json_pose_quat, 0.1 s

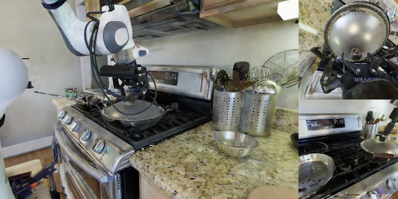R 480 115 156, 33 19 -93, -50 87 0, 88. Camera 93 -455 297, 62 75 -21, 77 -64 0
{"arm": {"position": [0.480, 0.115, 0.156], "rotation": [0.185, -0.255, 0.948, 0.049], "gripper": 0.088}}

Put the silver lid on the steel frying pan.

{"arm": {"gripper": 0.048}}
